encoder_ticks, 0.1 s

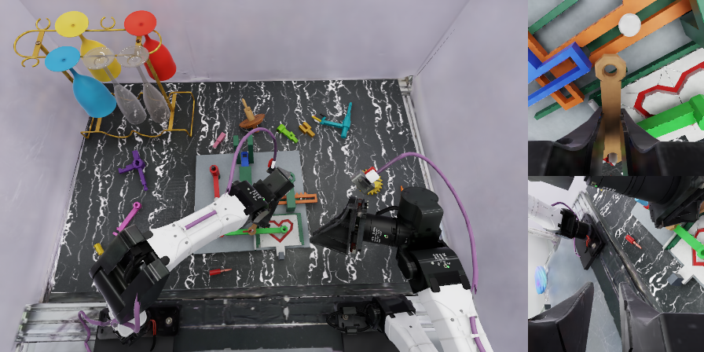R joints 5 49 38 -24 -65 21, 177 -129 234, 26 93 -27, 52 -37 -77, 25. L joints -51 115 83 -42 -6 -21, 263 -7 46, 26 -15 -95, -48 -88 0, 14. Camera 73 -3 839, 37 -2 -93, -2 -100 1
2104,2609,2484,1770,1312,2281,25,1468,3355,2994,1571,1977,1810,14

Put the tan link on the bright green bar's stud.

2104,2609,2484,1770,1312,2281,24,1474,3351,2993,1564,1944,1723,0
